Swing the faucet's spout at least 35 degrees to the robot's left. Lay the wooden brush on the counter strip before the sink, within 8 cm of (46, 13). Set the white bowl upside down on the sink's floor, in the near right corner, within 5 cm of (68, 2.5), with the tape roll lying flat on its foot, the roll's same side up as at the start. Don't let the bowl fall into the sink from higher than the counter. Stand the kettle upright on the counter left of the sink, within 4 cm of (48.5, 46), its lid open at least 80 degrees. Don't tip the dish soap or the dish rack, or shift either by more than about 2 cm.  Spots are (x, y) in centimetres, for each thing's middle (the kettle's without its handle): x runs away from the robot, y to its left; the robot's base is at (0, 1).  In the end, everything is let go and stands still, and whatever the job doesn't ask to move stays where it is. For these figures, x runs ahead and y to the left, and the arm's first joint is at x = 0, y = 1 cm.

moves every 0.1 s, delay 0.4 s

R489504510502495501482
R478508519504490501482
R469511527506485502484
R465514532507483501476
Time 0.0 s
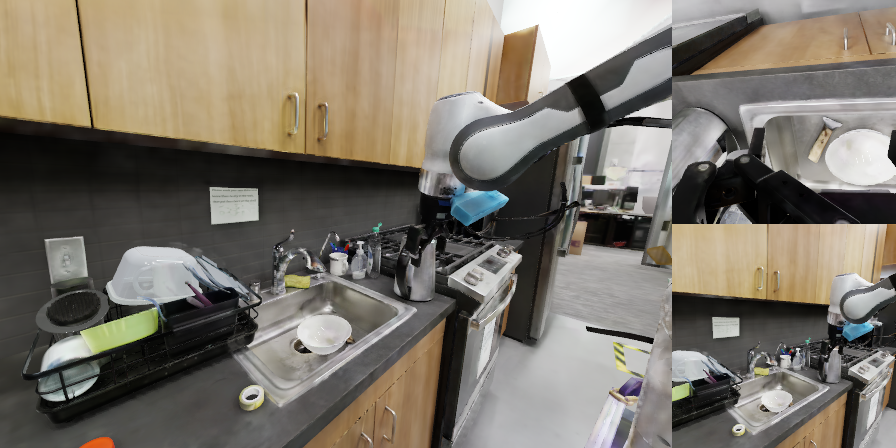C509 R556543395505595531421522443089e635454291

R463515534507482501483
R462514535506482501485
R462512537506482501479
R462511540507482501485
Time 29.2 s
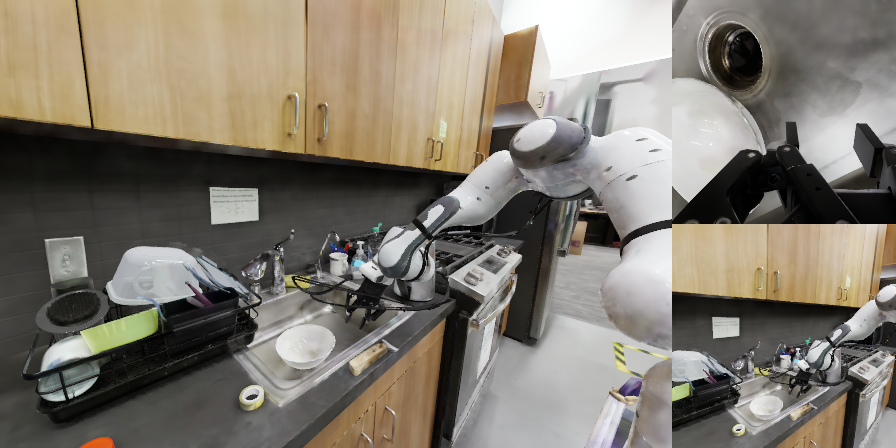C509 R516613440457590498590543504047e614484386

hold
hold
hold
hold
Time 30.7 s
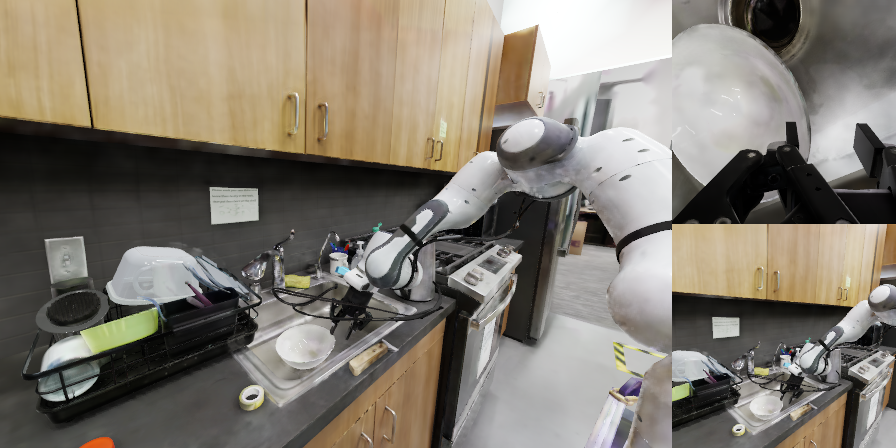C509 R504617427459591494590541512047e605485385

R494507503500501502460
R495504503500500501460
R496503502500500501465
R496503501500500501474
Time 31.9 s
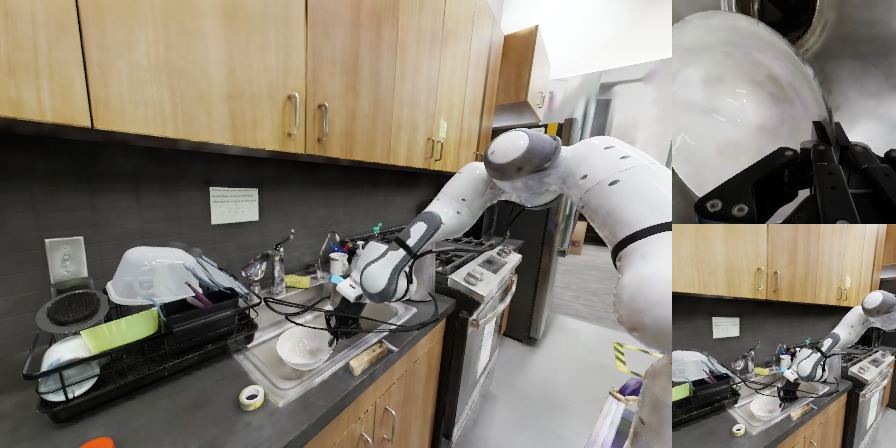C509 R500622425459591495590542513008e600489387

R502487502502498497492
R502468505505497495492
R503460511511495489492
R506457515515494484493
R508459518519493481494
R506459519520493481494
R504459520521493482494
R504459521521493482494
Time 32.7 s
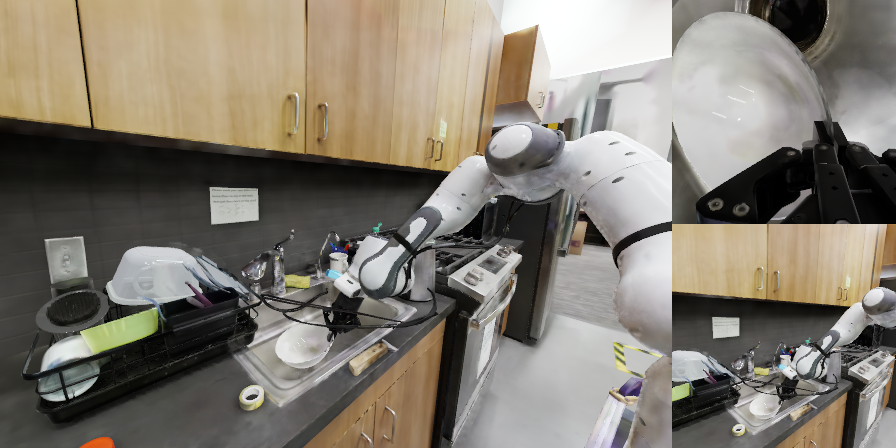C509 R499618427462592499591538519005e598486384

R504461522521493482494
R505462522520493482494
R505463522520494482494
R505465521519494482494
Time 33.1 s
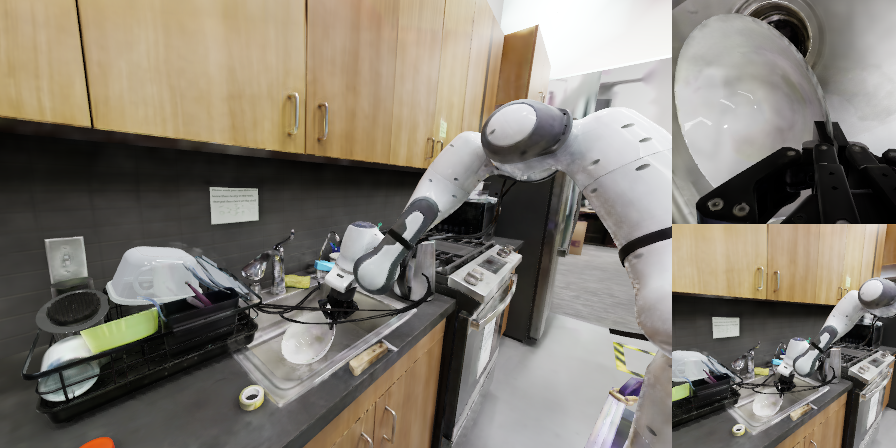C509 R499610432478596516593516532005e589478373

R506467520519494481494
R506469519518494481494
R507471518518495480494
R508472518517495480494
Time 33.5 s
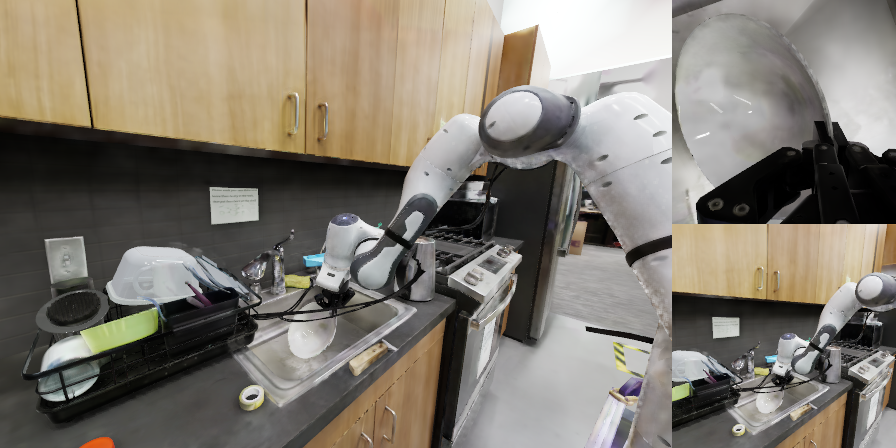C509 R500603438493594535591491541005e582474365

R509475517517496479494
R509479516516496478494
R509484516516497477494
R509487515515497476494
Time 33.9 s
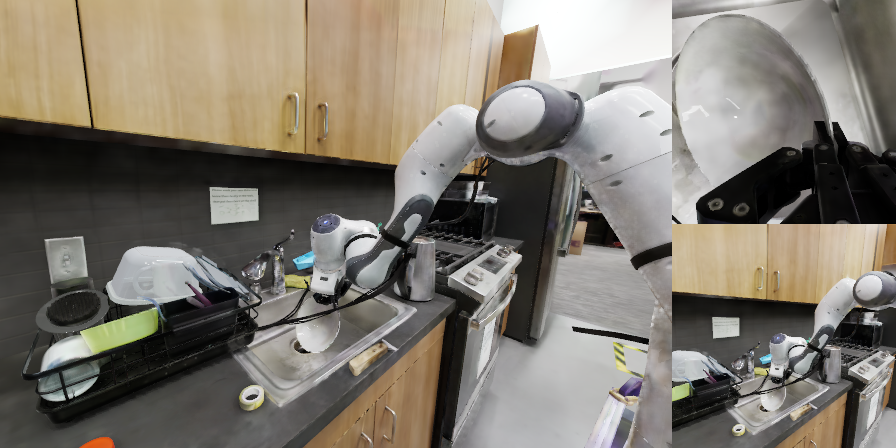C509 R501598443507585552583466544005e577474360

R510491514514498476494
R510492514514498475494
R511493513513498474494
R512494513512499473494
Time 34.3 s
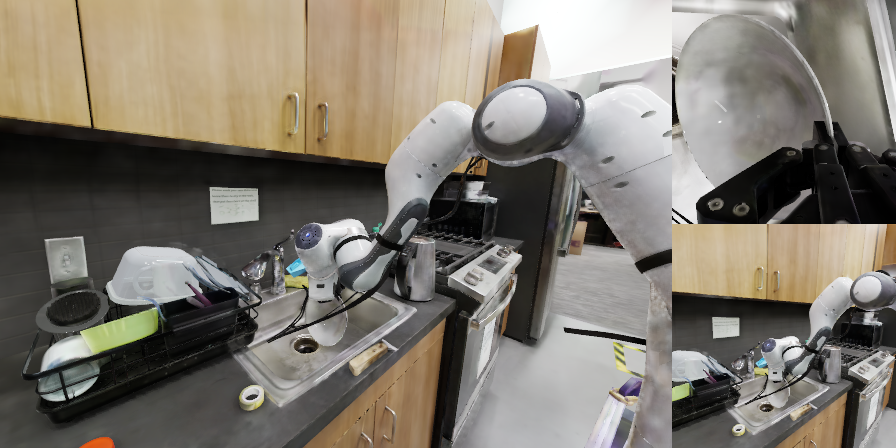C509 R504593447522572566571442541005e572475356

R513494512512499472494
R513494512512499472494
R512494511511499473494
R511493510510500475494
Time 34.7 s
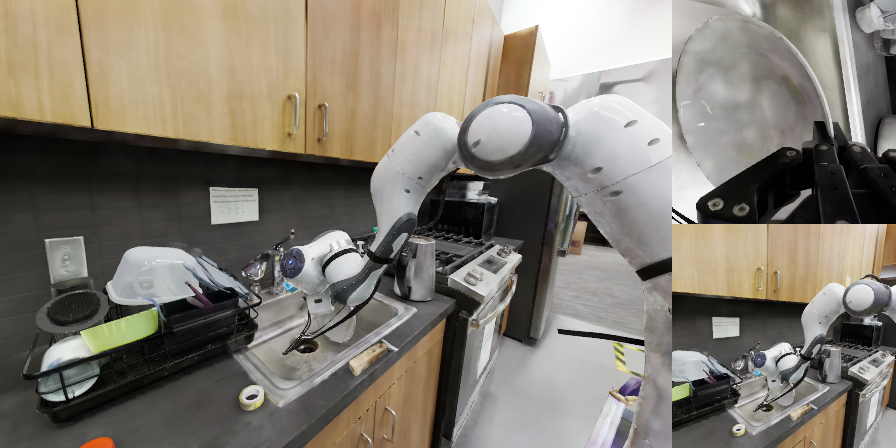C509 R507593449534556576554423533005e565481354

R510492509509501478494
R510491508508501479494
R510491507508501478494
R510490507508501478494
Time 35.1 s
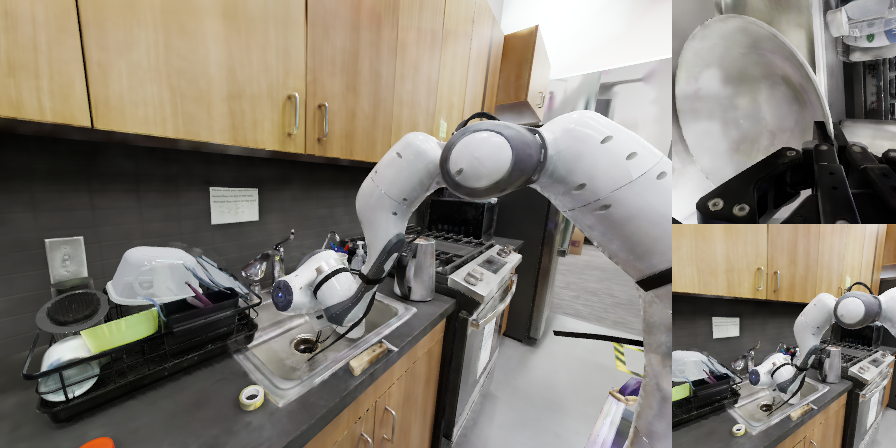C509 R510594451543539582536410524005e559488353

R508491505506501483494
R506491503504502488494
R504489502502502492494
R504487501501502493494
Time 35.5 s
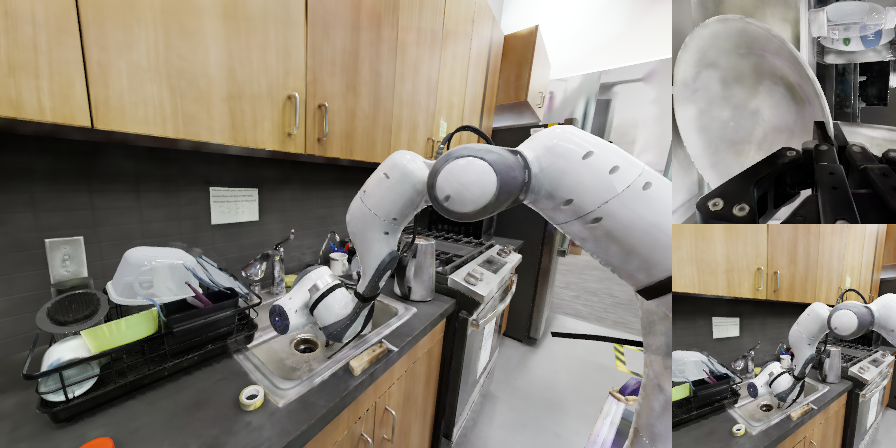C509 R513594454548522585518403515005e554496352

R505487501501502493494
R506488500501503493494
R505491500501502495494
R503495499500502497494
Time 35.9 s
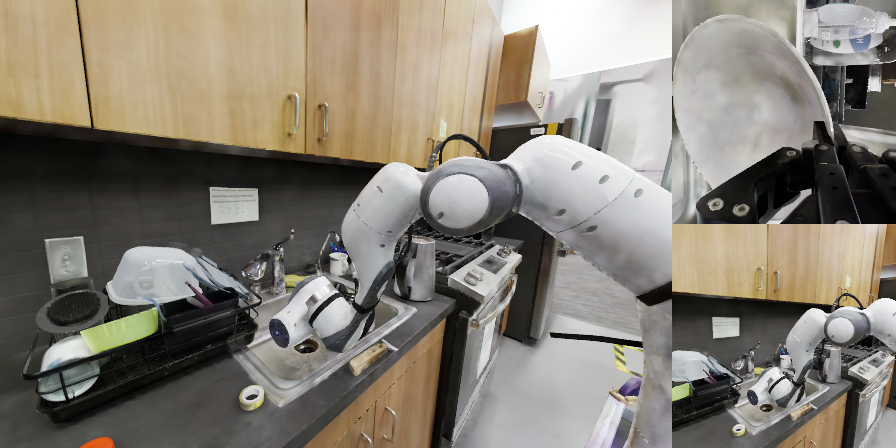C509 R513595454548516586511401512005e551500351

R502498499
hold
R501502499
R501502498
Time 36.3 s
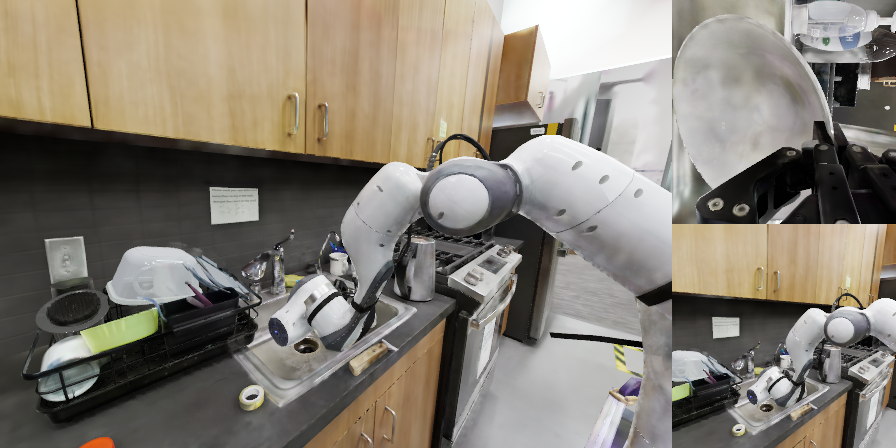C509 R514592455550512586506401510005e551500351

R501502498
R501502499
R500501499
R500501499
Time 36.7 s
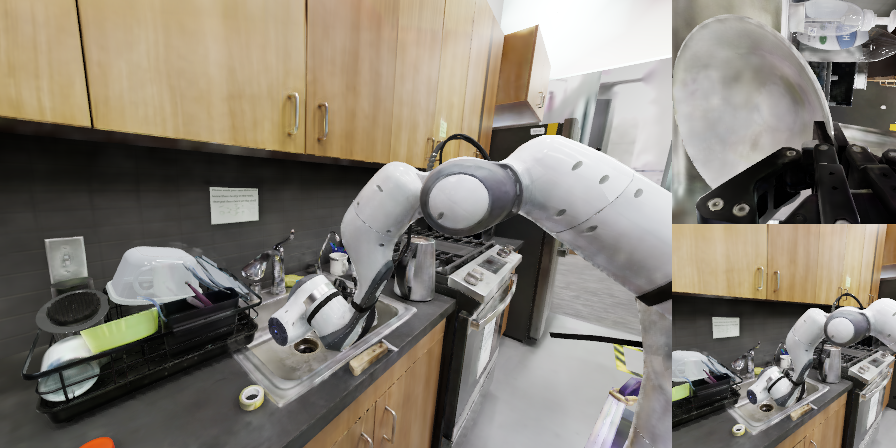C509 R515591455551511585505401510005e551500351

R501511499
R501521499
R500526499
R499527499
R498520499
R498513499
R498511498
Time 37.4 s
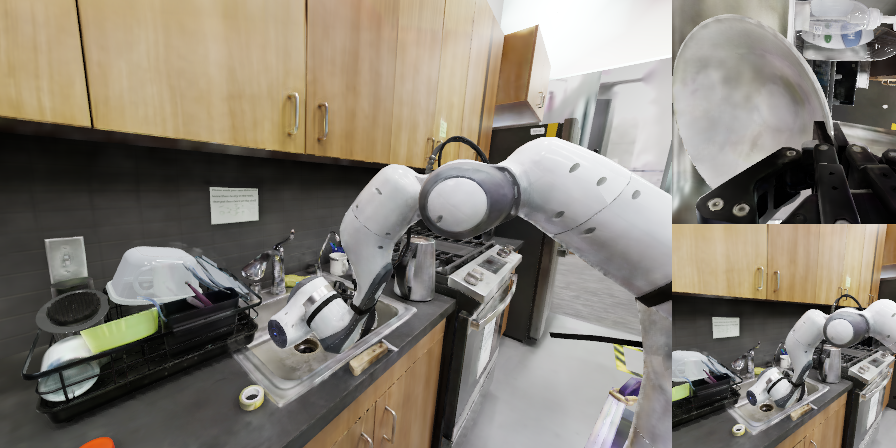C509 R515594454551512585505401511005e551501351

R498511498
R498511498500499503514
R499511498499499503509
R499511498499499503508
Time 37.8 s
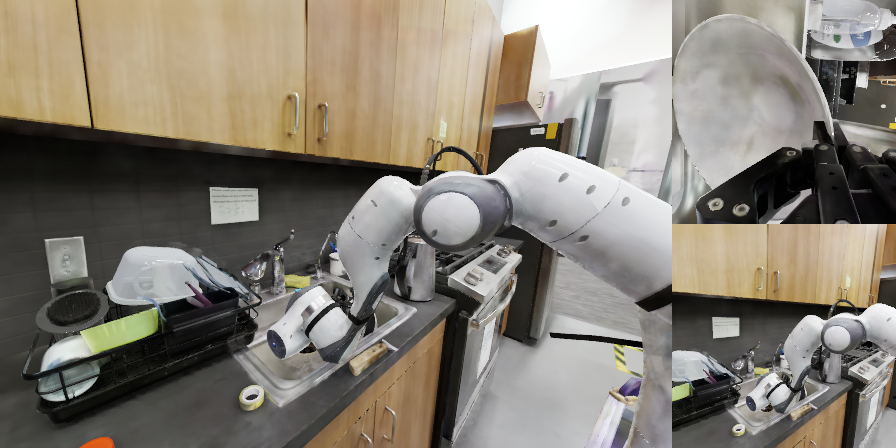C509 R514598454552510585503401510005e549505351

R499511498499499503500
R500511499499499503500
R500510499
R500509500
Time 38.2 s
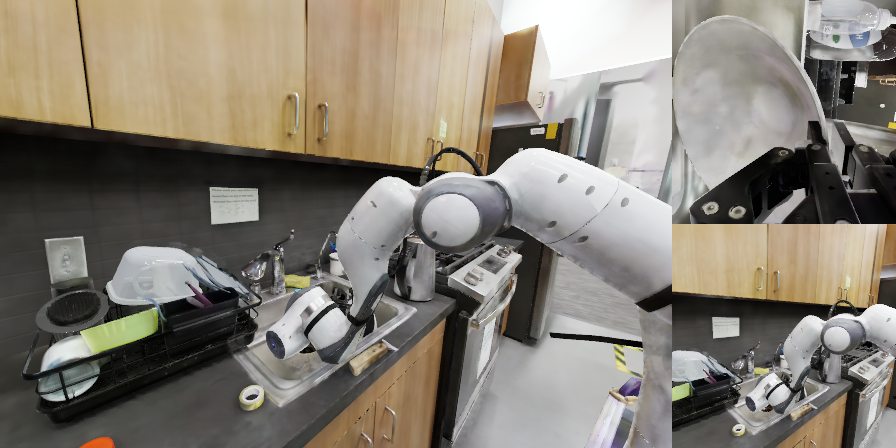C509 R514598454552510585503401510015e549506351

R500507501
R500505501
R501503501
R501501502
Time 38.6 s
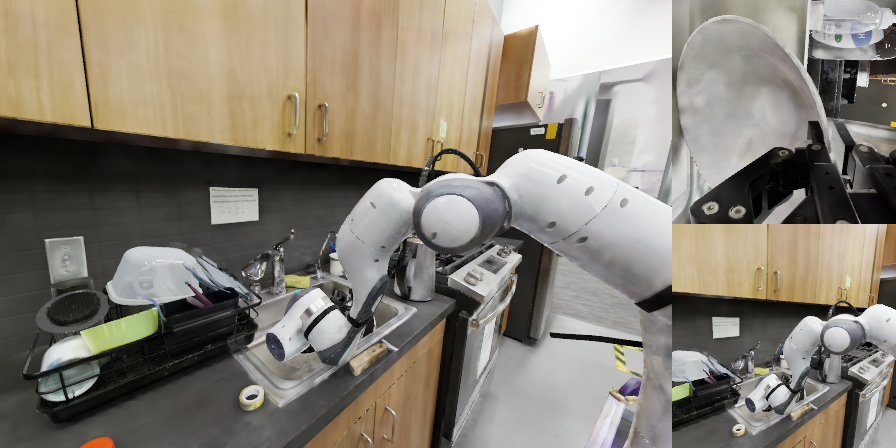C509 R514599453551510585505401509013e549506351

R502500501
R501500497497500502506
R499500492494501504506
R499500488491501506511
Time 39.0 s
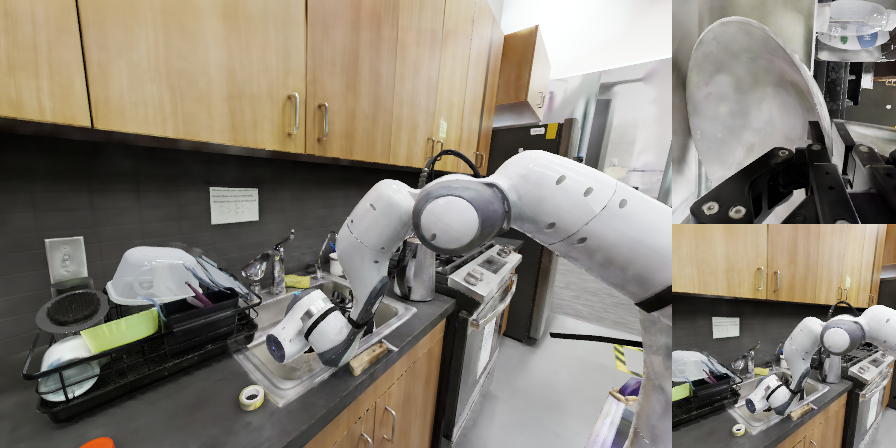C509 R514601453551512585506401510014e549506352

R499498484489501507506
R499499483487501508513
R499500482485501508508
R498502481483500508514
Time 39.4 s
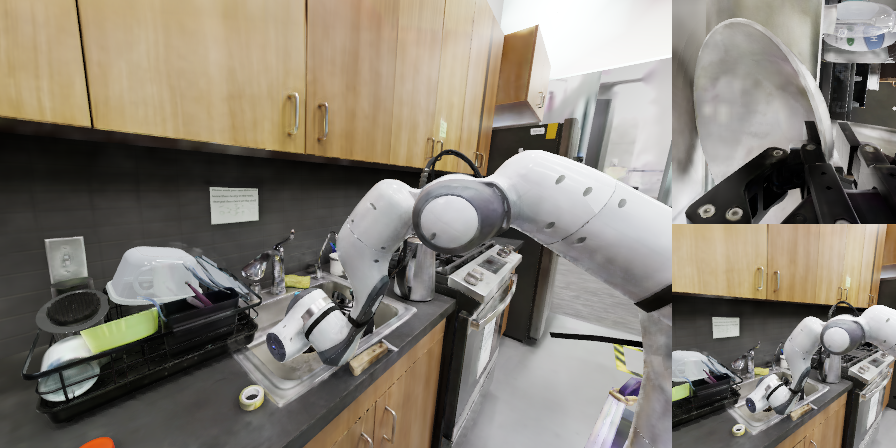C509 R513603453550515585508401513020e549506352

R497502481482500508508
R498503481482499508518
R498504482482499508511
R499505483483499508520
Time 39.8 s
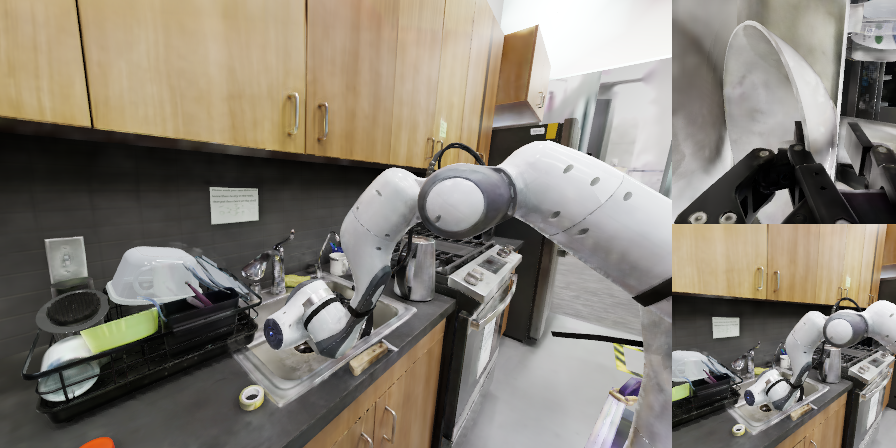C509 R511605450549529582517404524034e552501353

R499506483483499508511
R500506485485499506519
R501506487487499505510
R502506489489499504516
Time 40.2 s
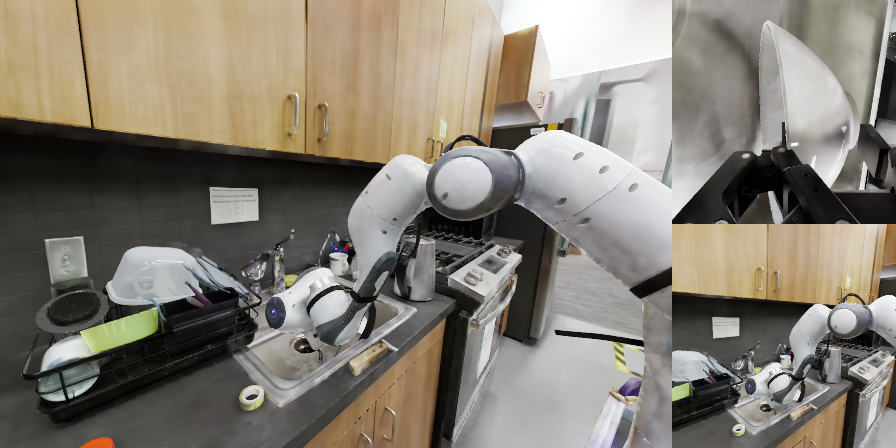C509 R509609446545547576526412539053e556496356

R502507490490499503508
R502508490490499503516
R502508491490499503509
R501507489492499502507
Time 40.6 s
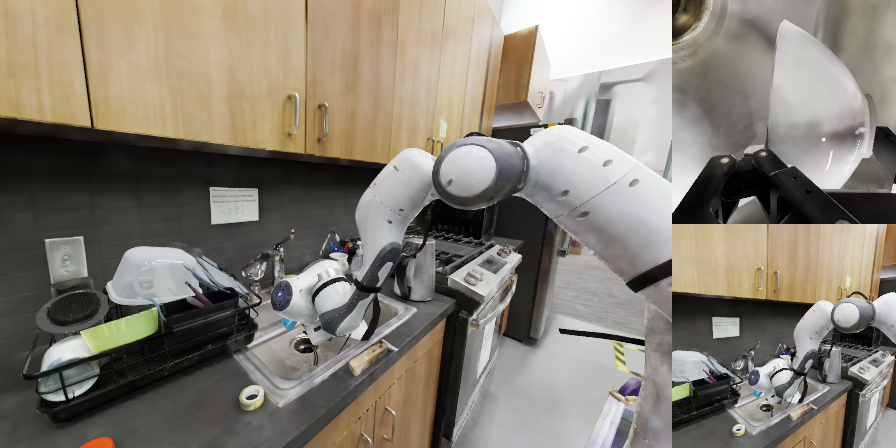C509 R508614444541560569533420550072e559493359

R499506487493499501500
R498506486494499500500
R496508484495499500500
R495507481495499500500
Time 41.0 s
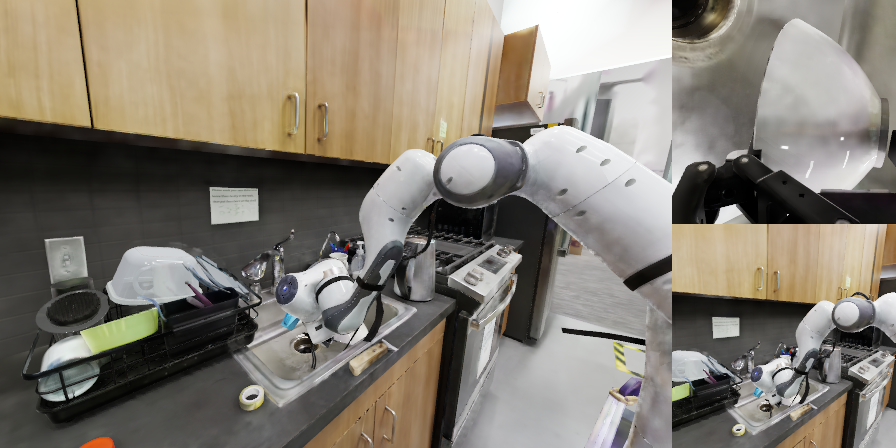C509 R507618442538567564537426556089e561493361

R493505479495499500500
R492504477495499500500
R494500480496499499500
R495490483
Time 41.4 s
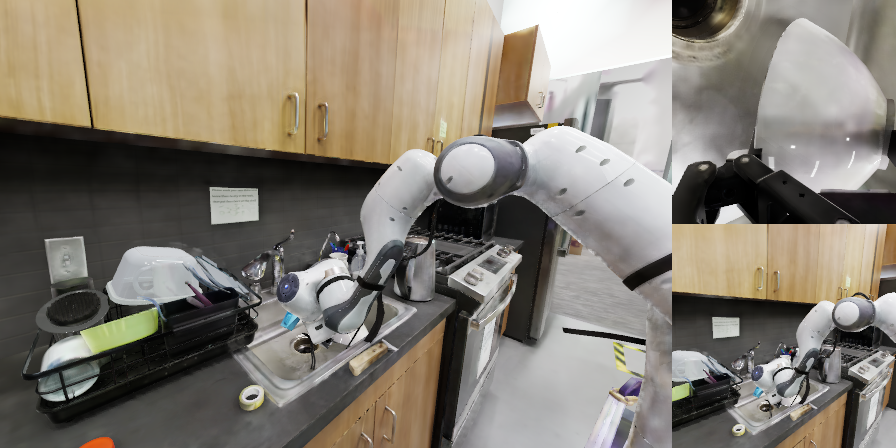C509 R507618442537569562538428558089e561493362

R496481484
R500462485494503502500
R506445485490507504500
R513433486486510507500
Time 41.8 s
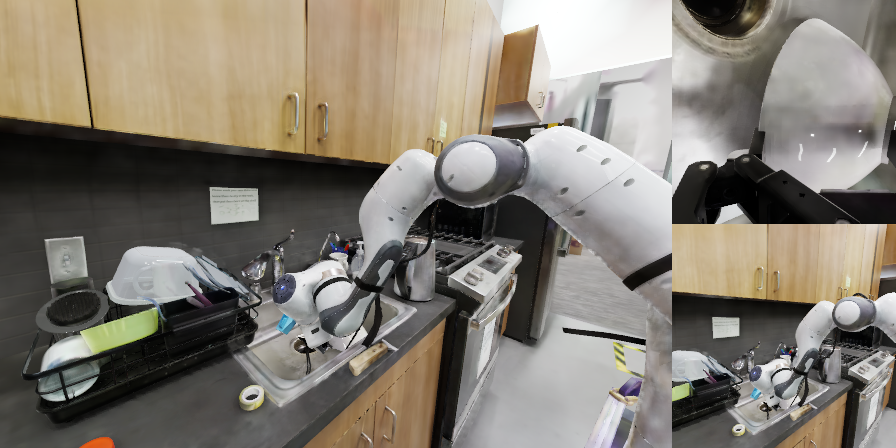C509 R504620437535572560539430560088e561492361

R518429486483511508500
R519448486487507504500
R517469486492503500500
R514490485496501497500
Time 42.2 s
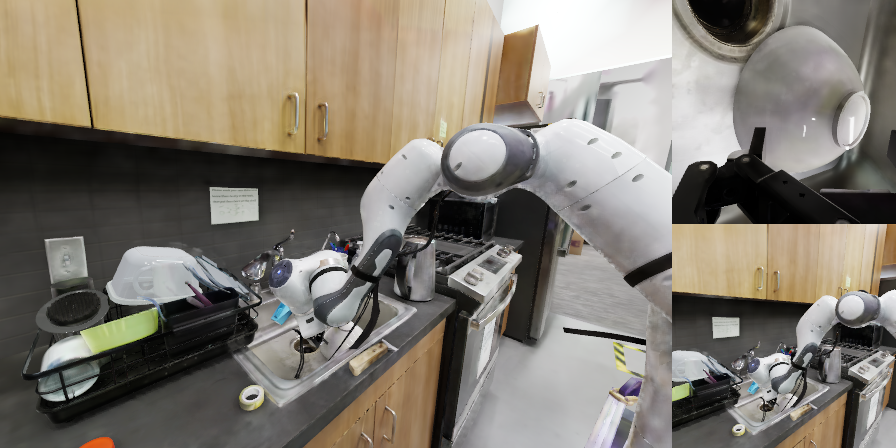C509 R501612434534577554545436562088e564488360

R511501484497500496500
R509502487497500496500
R508500490497500497500
R506498493498500498500
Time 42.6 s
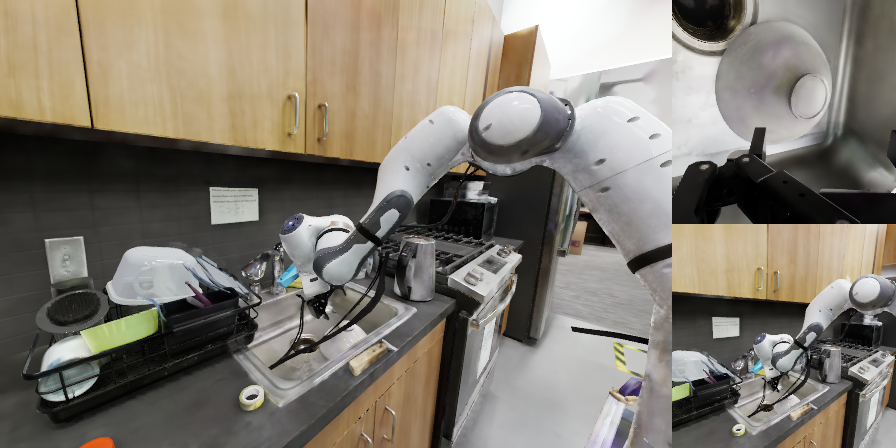C509 R503597434531584544555447564088e573478360

R504496496
R503496498
R502496499
R501498500
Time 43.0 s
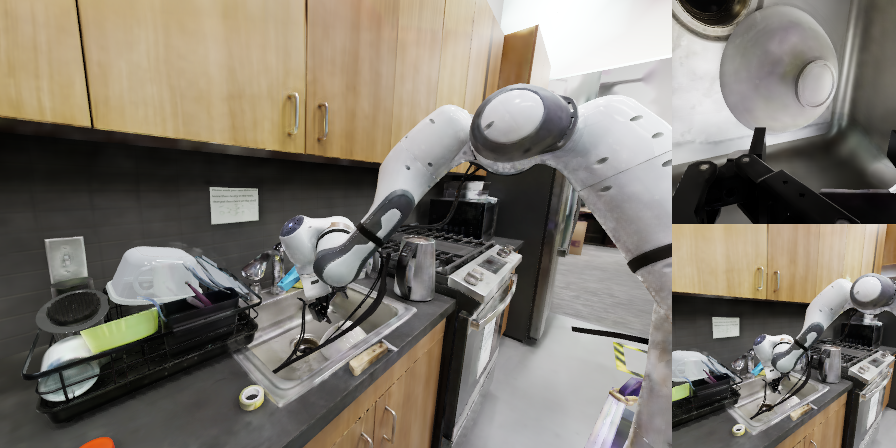C509 R505598431533585542554447565088e573477360

hold
hold
hold
hold
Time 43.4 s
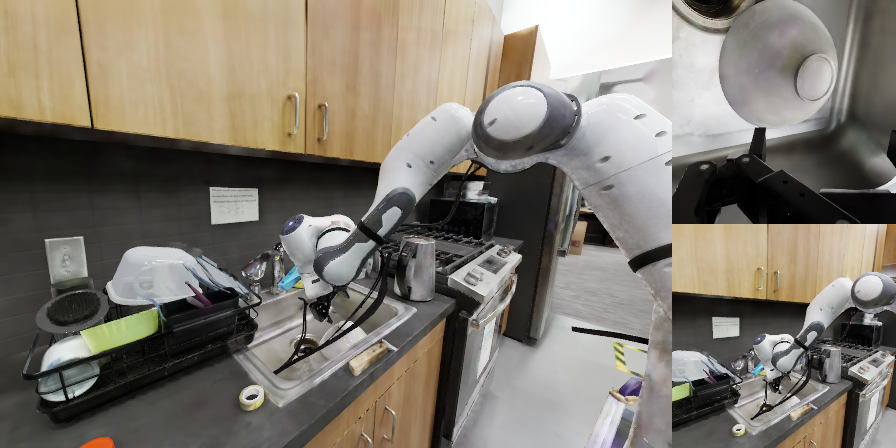C509 R505597431534585541554447565088e573476359

R495498486500506503500
R491496472499512505500
R491495470500513505500
R489492464501516506495
R489491461501518508495
R491493467501516507500
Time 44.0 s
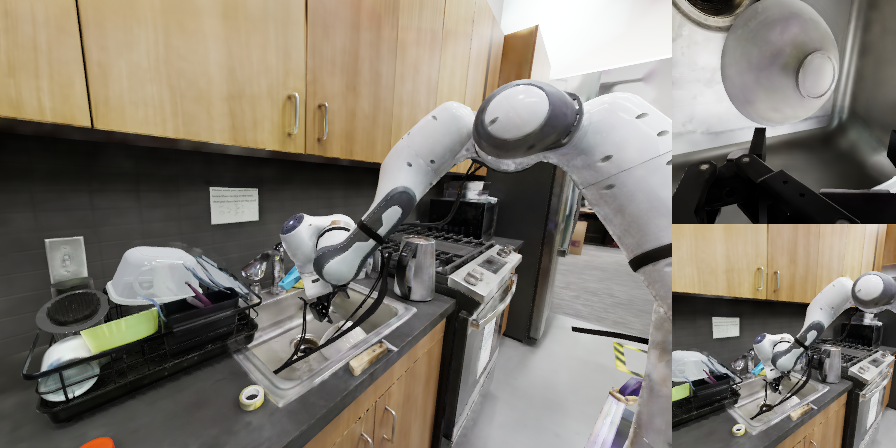C509 R505597429534586539556448565088e573476359

R491492465501517507500
R491492463501519507500
R492493468501517506500
R490492466501518507495
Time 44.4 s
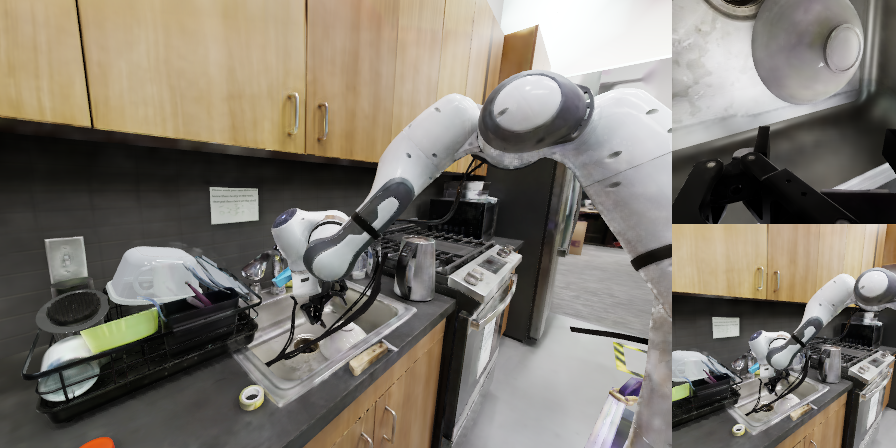C509 R502595418533588533568453557083e573474356

R488492463501520508495
R490493470501517507500
R488492468501518507500
R486492465501520507500
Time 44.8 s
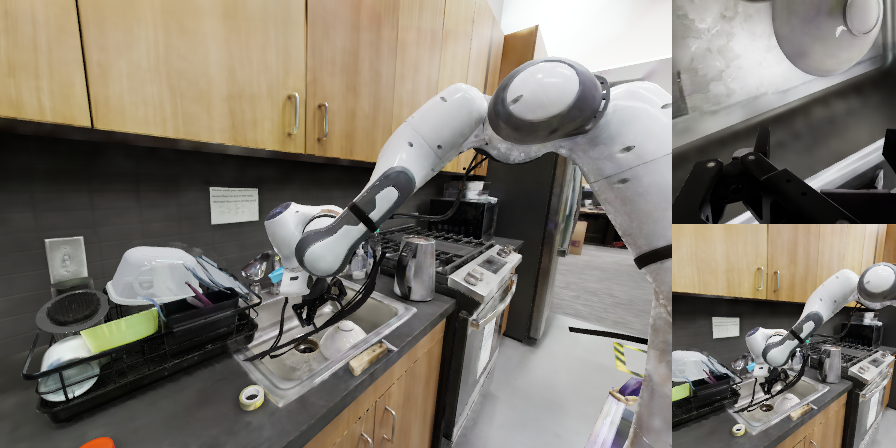C509 R499593407532591526579459545083e574472353

R488493472501517506500
R485493470501518507500
R482492468501520508500
R485494476501516506500
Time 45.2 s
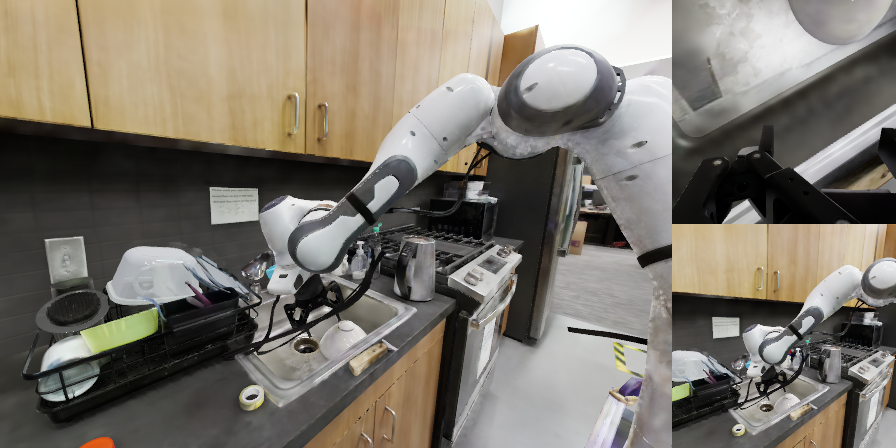C509 R496591396530593520588465532078e575470351

R481493474501518507495
R477493472501520508495
R480494479501517507500
R475493477501518509500
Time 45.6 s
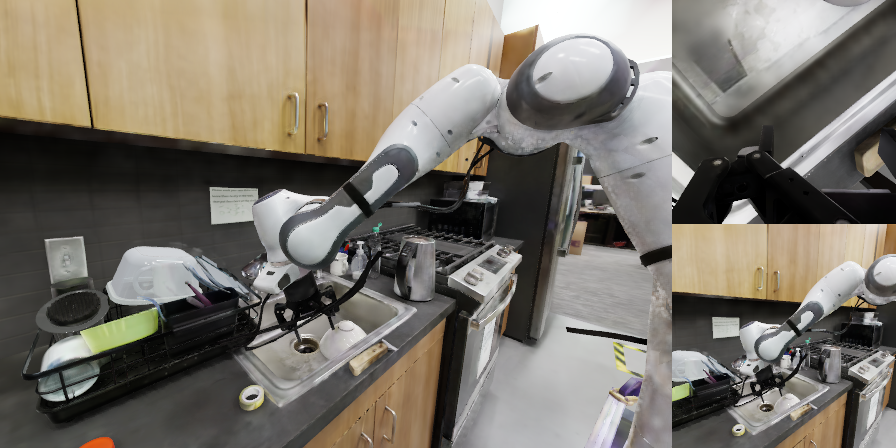C509 R491589386527595514594471516078e575469348

R469493476501520510500
R473495483501516509500
R469494481501518509500
R464493479501521510500
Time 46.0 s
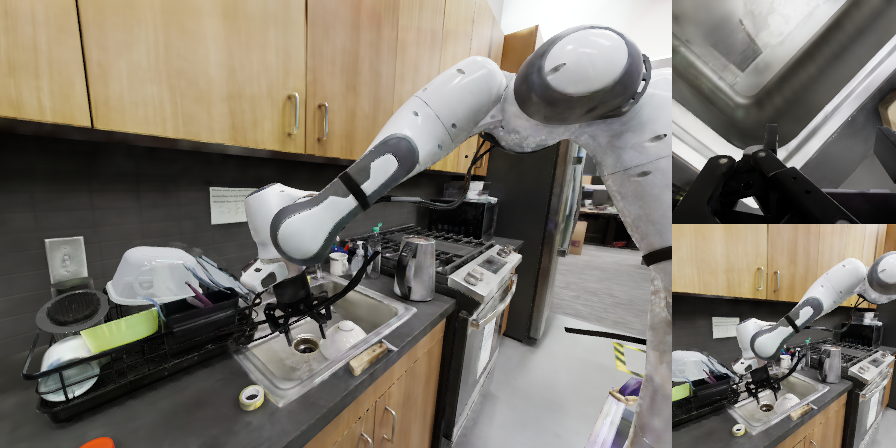C509 R487587377523597509597476501073e575468346

R469494485501517509500
R465493483501518509500
R461493480500520510500
R466494486500517509500
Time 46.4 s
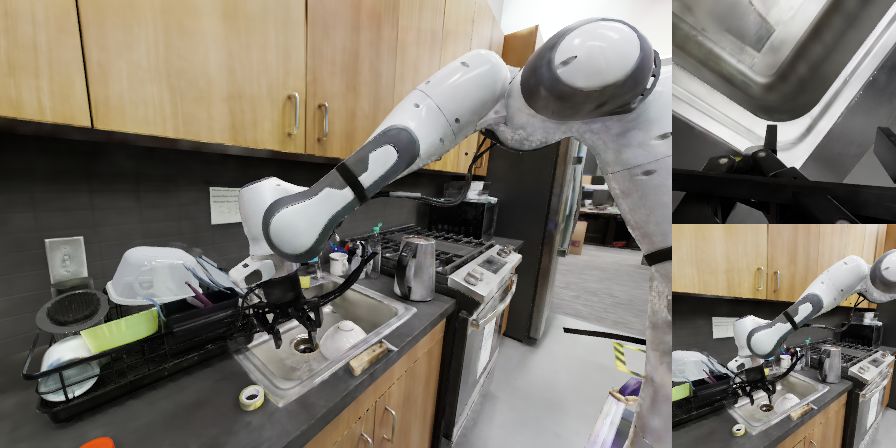C509 R482586370518598505597483485073e575467345

R464497483500518509495
R464500483500518509495
R466501485500517509500
R471510490500513507500
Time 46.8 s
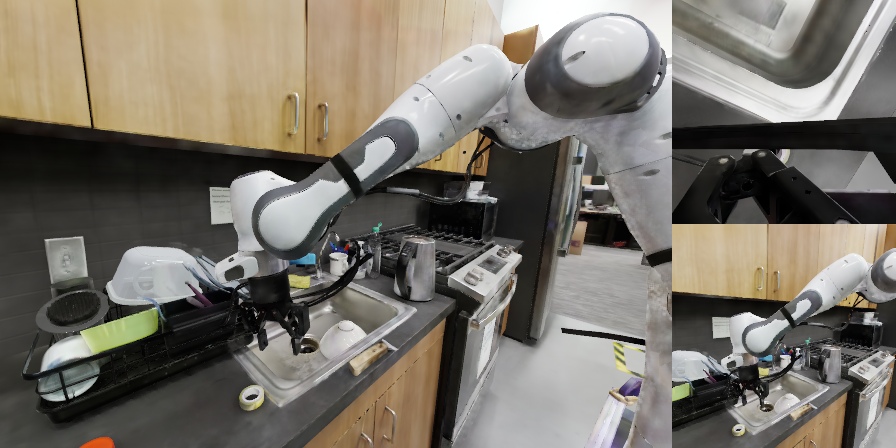C509 R475583363512599502594489469073e574467343

R476517496500510506500
R480522499500507504500
R482523501500506504500
R483521501501505503500
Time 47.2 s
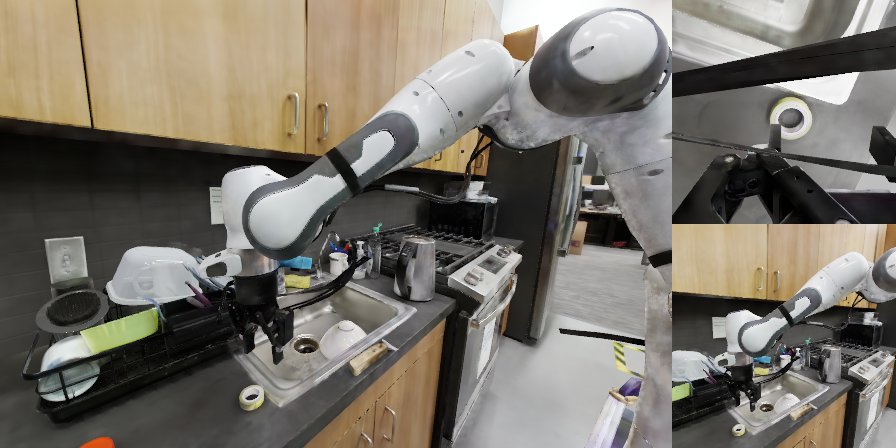C509 R469582357506600500590495457068e573467342

R484518502501505503500
R484516503502504503500
R484515504502504503500
R485516505502504503500
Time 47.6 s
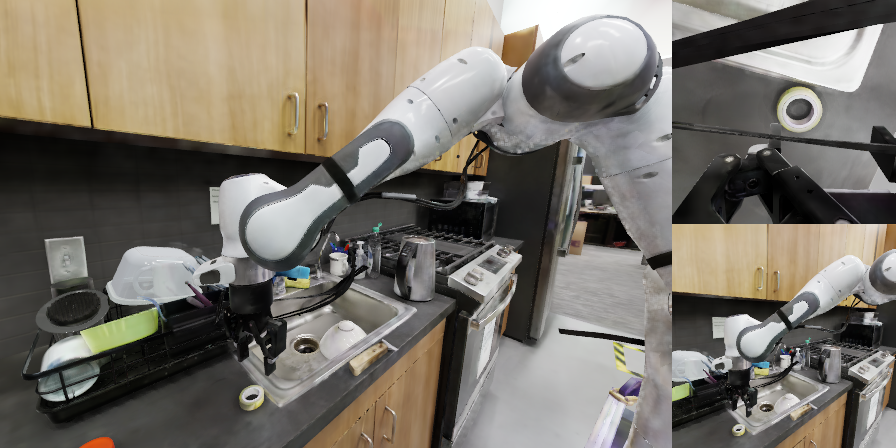C509 R466586354503600499587497451068e571469342

R485514506503503503500
R486512507503503503500
R487509507503502503500
R488507508503502503500
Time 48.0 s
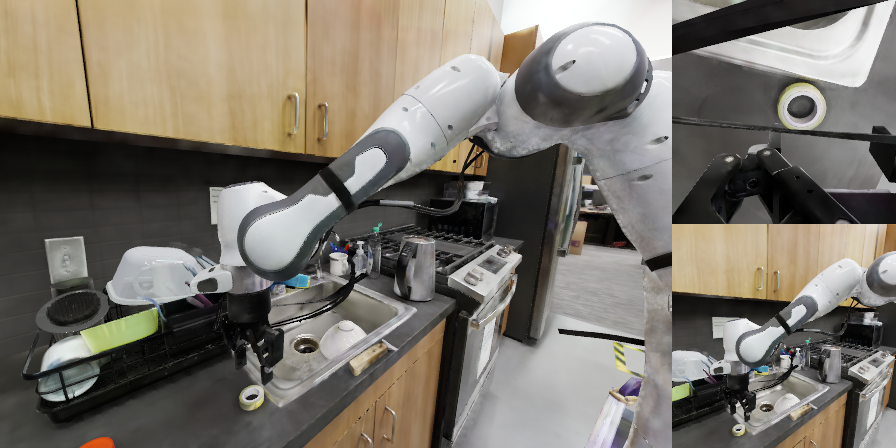C509 R465589353503600498586496449068e570470343

R488507508503502503500
R488507508503502502500
R490506506503502502500
R492504504
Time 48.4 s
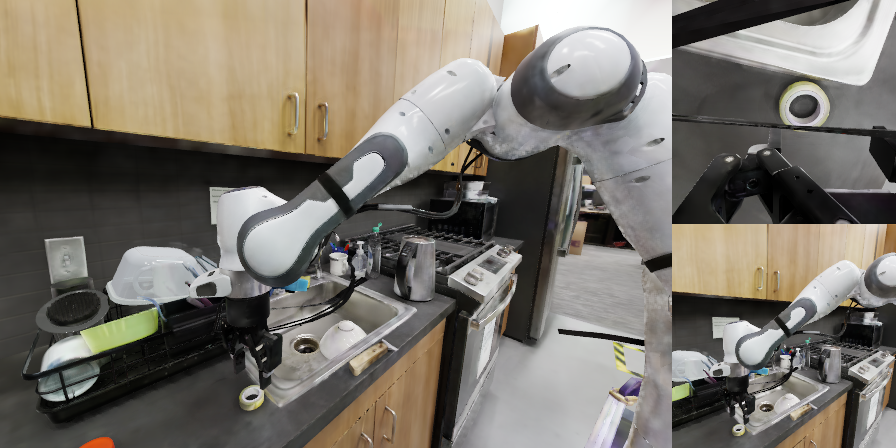C509 R465591353502600497585497448068e569471343

R494502503
R496500502
R498499502
hold
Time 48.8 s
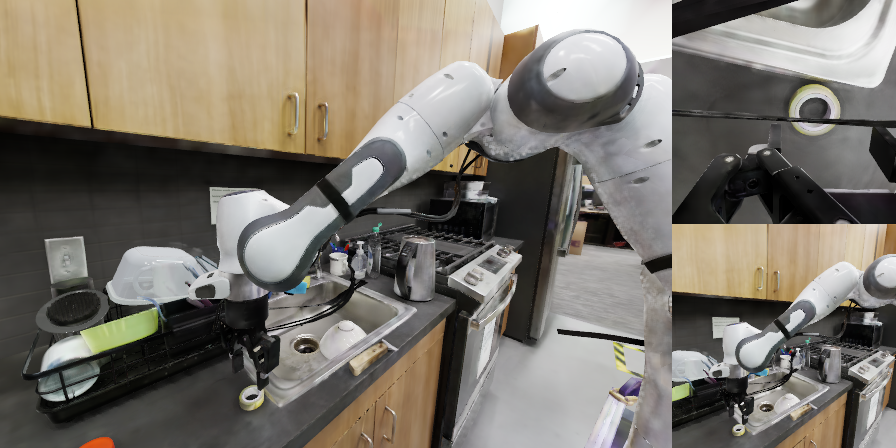C509 R463592354500600499585500447068e568472343

hold
hold
R502500499
R502500499
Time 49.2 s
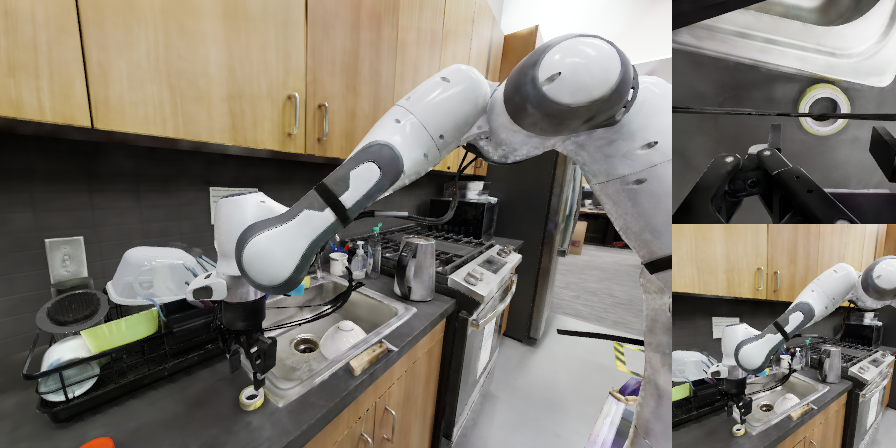C509 R461592355499600500584501446068e567472343

R502500499
R502500499
R502500499
R502500499
R502500499
R502500499
R502500500
R502500500
R502500500
R502500500
R506512500500499499500
R510525501
R509533501
R504537502
R499529502
R497520502
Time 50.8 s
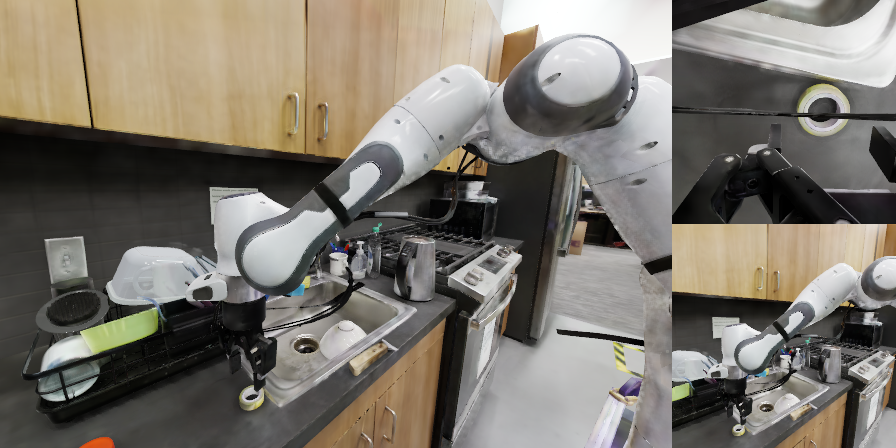C509 R462594354500600500585500447068e567473343

R495509501500501502460
R495503501500501502460
R494500501500500502460
R497502500500500502460
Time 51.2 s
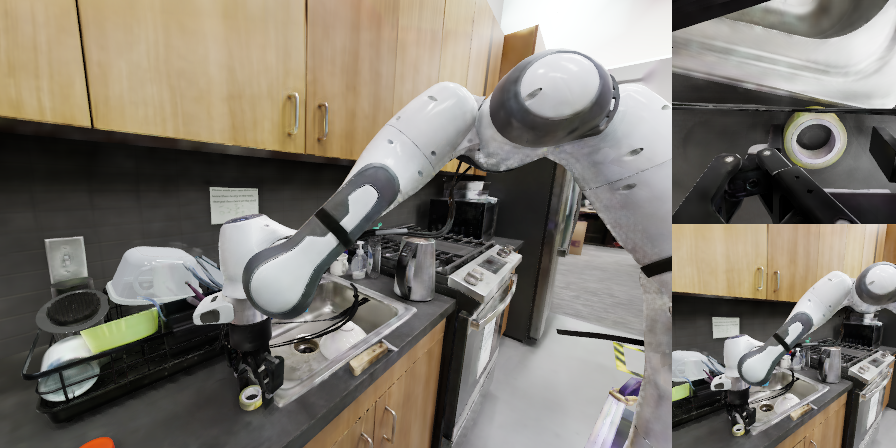C509 R465603355502600500585498447068e565475345

R499503499500500501460
R499503499500500501460
R499503499500500501460
R499503499500500501460
